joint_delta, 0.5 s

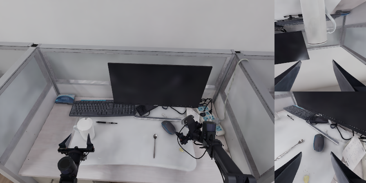R joints 1 95 63 -5 -36 -25, 452 -190 161, 61 60 -52, 70 -72 -1, 78. L joints 7 46 12 36 -1 -177, 318 341 220, 99 12 0, -12 99 4, 88. Camera -114 0 1009, 70 7 -71, 11 -99 0

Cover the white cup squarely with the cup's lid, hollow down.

done
